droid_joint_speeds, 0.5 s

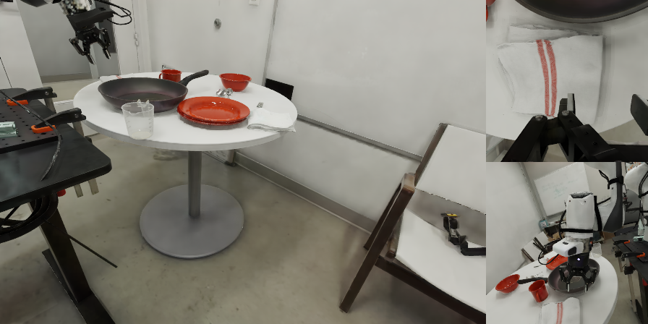R joints 46 25 -14 -135 -39 175 -19, 457 316 119, 31 3 -95, -95 -3 -31, 60. Camera 15 -763 336, 69 50 -52, 64 -76 11

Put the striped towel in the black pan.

[0.06, 0.07, -0.04, 0.07, -0.05, 0.01, 0.00, 0.32]
